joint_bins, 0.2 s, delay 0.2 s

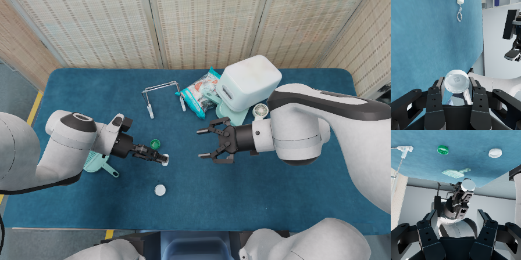R joints 37 -17 -41 -164 74 118 -20, 329 -58 221, 5 94 -35, -99 0 -14, 61. L joints 23 4 -19 -152 -59 108 24, 310 81 146, -27 -84 -46, -19 -43 88, 36. Camera 118 -34 864, 37 -1 -93, -7 -100 -2

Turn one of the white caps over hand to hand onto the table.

125 151 134 134 140 103 115 183 131 137 128 134 127 118 134 0
